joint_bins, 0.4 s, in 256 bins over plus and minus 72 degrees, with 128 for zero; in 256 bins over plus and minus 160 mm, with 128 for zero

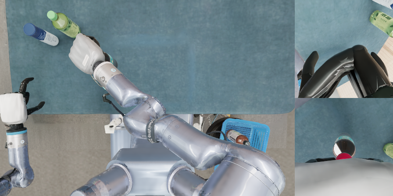R joints 128 -75 -2 -85 6 23 -49, 403 191 271, -1 -1 -100, 45 89 -1, 31, tips -10 99 111, -25 128 133, -27 83 82, -42 84 70, -57 82 62. L joints 1 -64 1 -93 88 91 4, 281 444 191, 45 -42 -79, 88 5 47, 95, tips 21 73 135, 32 156 133, 32 80 80, 44 82 66, 61 82 59. Camera 312 8 845, -7 2 -100, 3 -100 -2

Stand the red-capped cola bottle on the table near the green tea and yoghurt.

147 95 115 187 144 97 132 0 128 128 128 128 128 128 128 128 128 128 128 128 128 128 128 128 128 128 128 128 128 128 253 128 128 128 128 128 128 128 128 128 128 128 128 128 128 128
